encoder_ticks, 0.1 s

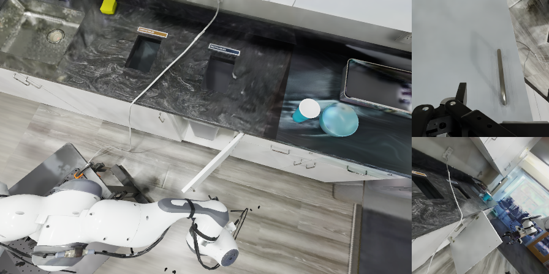R joints -36 63 -23 -71 46 101 -151, 480 -442 -62, 13 52 -85, -97 23 -1, 88. Camera 538 -408 940, 19 18 -97, 70 -72 0
1634,2766,1786,1244,2575,3200,325,88

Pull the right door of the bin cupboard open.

done
